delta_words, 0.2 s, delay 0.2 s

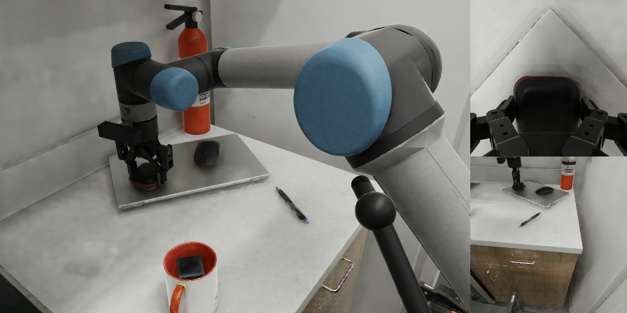R -203 511 767, 0 100 0, -91 0 42, 69. Camera 549, 0 51 86, 100 0 0

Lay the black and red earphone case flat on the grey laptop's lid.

R right 1 up 1 away 4 tipaway 0 close 40
